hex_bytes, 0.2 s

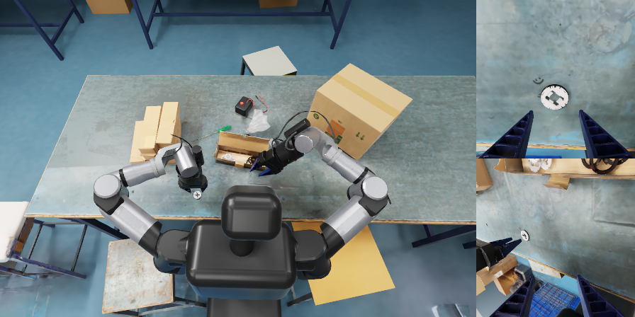R 61 957 469, -64 77 -2, 76 63 -16, 47. L -210 1063 428, 0 100 0, 100 0 4, 53. Camera 1112, -1 87 49, 100 2 0

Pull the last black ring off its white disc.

8008008008008008008977F77FB84A80080080079E
